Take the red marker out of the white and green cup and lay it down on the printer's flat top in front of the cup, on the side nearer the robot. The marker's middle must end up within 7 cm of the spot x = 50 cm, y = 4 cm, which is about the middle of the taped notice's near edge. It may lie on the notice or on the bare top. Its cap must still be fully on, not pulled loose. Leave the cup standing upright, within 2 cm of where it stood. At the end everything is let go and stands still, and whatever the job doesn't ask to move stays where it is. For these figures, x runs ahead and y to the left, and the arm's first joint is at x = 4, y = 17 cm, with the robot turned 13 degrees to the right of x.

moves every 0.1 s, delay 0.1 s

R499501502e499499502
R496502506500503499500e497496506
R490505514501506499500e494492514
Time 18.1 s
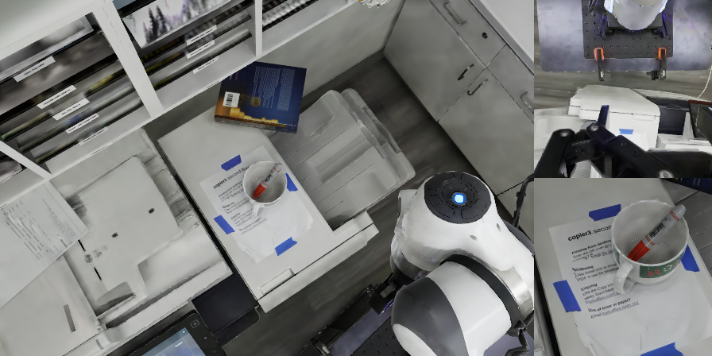C576 R555719257507597475423489437088e615652174

R483508524502511498500e489487523
R476512534502515497500e483482534
R470516542502519495500e477478544
R465521551503523494500e469475553
R461527558503526492500e461475561
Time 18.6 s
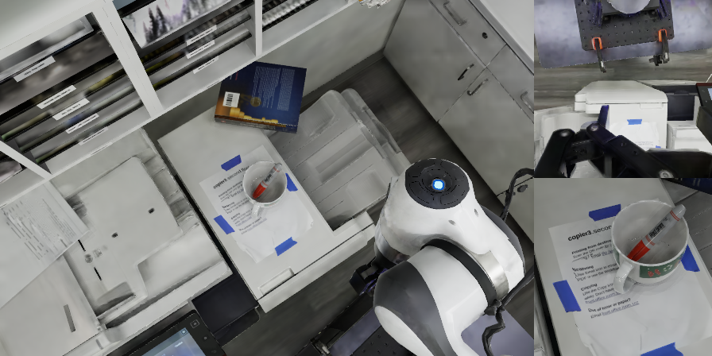C576 R549723265505597478414493449088e611649181

R458533563504529491500e454477566
R455540567505531490500e446480570
R453547570507533489500e439486571
R452554572509534488500e433492571
R453561572510534488500e427499570
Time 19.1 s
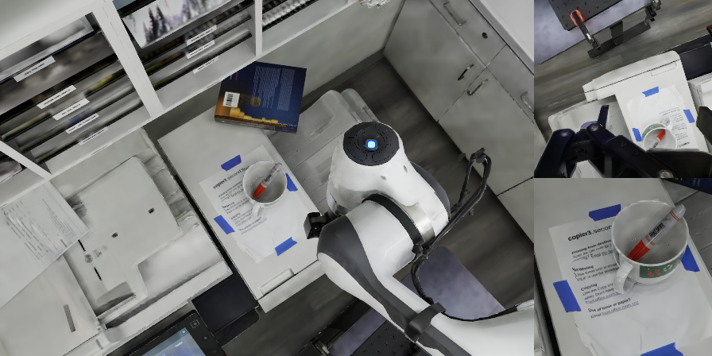C576 R533737285505598482401502483088e596642202

R454566570511534488500e423507567
R455571569513534488500e420515563
R457574566515533489500e419523559
R459576562516532490500e419530553
R462576558517530490500e420536545
